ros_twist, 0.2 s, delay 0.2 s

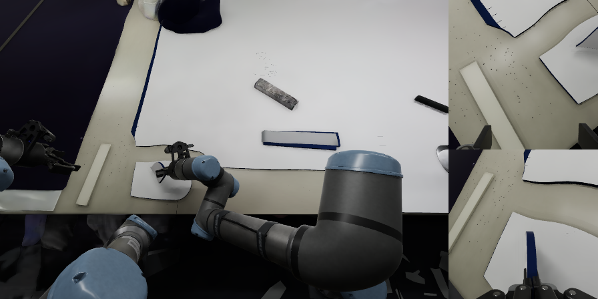R 371 261 123, 20 67 -71, 43 -71 -55, 4. L 360 549 252, 21 -15 -97, -58 -82 0, 88. Camera 121 1 875, 42 1 -91, 1 -100 -1

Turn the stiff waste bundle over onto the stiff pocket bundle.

right_twist: {linear: {x: -0.008, y: 0.002, z: -0.066}, angular: {x: 0.11, y: 0.12, z: -0.03}}
right_gripper: {position: 0.000}
left_twist: {linear: {x: 0.000, y: 0.000, z: 0.000}, angular: {x: 0.00, y: 0.00, z: 0.00}}
left_gripper: {position: 0.088}
